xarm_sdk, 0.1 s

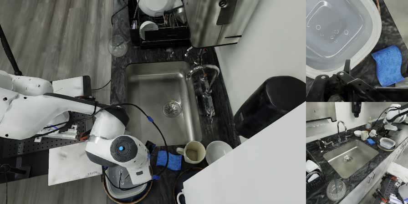R 455 -366 123, 14 6 -99, 66 73 14, 87. Camera 464 -521 974, 8 44 -89, 98 -20 -1
arm.set_servo_cartesian([455.4, -365.5, 122.7, 172.2, 3.7, 137.3])
arm.set_gripper_position(845)

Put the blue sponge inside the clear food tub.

arm.set_servo_cartesian([501.7, -365.9, 101.9, 175.6, 2.6, 144.8])
arm.set_gripper_position(846)
